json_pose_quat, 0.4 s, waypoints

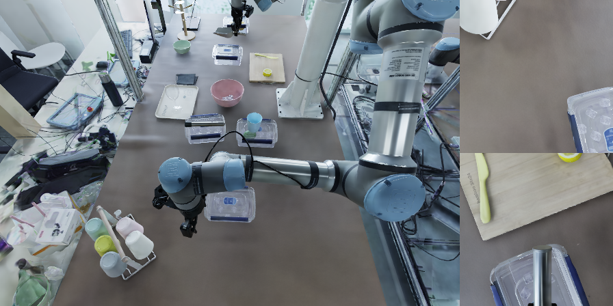R 393 -440 211, 0 -1 -100, 40 92 -1, 17. L 486 843 251, -6 -3 -100, -23 -97 5, 88. Camera 368 1123 1015, 3 -59 -81, -100 -4 0
{"right": {"position": [0.393, -0.440, 0.211], "rotation": [0.002, 0.203, 0.979, -0.003], "gripper": 0.017}, "left": {"position": [0.486, 0.843, 0.251], "rotation": [0.020, 0.992, -0.119, -0.028], "gripper": 0.088}}

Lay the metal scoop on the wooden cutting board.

{"right": {"position": [0.390, -0.437, 0.220], "rotation": [0.001, 0.425, 0.905, -0.001], "gripper": 0.000}}
